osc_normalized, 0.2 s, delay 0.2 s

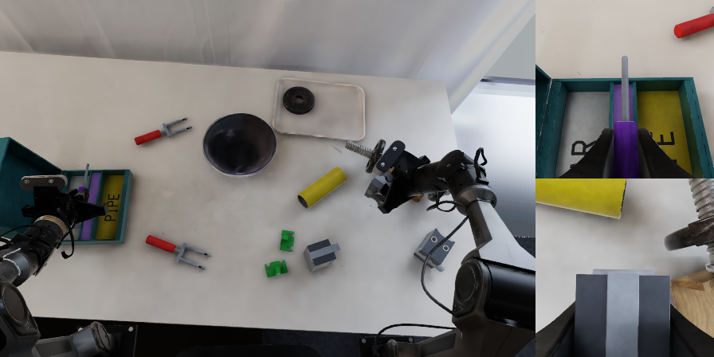R 365 -296 107, 25 26 -93, 76 -65 2, 48. L 314 400 95, 75 6 -66, 7 -100 0, 15. Camera 17 0 867, 42 -3 -91, 4 -100 5

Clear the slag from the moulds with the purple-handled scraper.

[-0.007, 0.006, -0.107, 0.012, -0.001, 0.018, 0.90, 0.000, 0.000, 0.000, 0.000, 0.000, 0.000, 1.00]
